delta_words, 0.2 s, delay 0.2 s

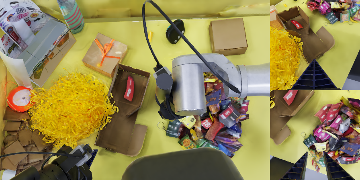R 130 987 146, 1 100 0, 84 -1 54, 41. L -117 1023 29, 57 67 48, 64 0 -76, 0. Camera 1122, 0 98 20, 100 0 0

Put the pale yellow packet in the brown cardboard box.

R right 24 up 2 near 14 ccw 8 open 1 L right 0 tipaway 0
